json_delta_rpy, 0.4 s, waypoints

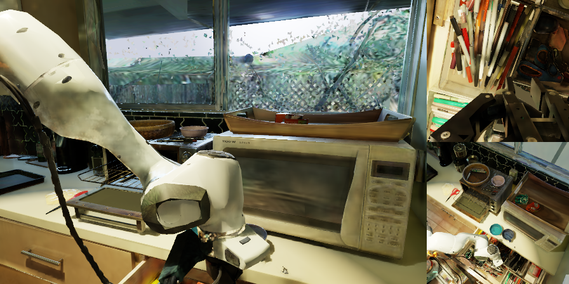R 421 -416 -12, 0 -7 -100, 92 40 -3, 26. Camera 25 -605 436, 86 48 -19, 48 -88 -1

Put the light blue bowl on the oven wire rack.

{"arm": {"position": {"x": 42.4, "y": 69.9, "z": 105.1}, "rotation": {"roll": -7.0, "pitch": 2.2, "yaw": 32.0}}}
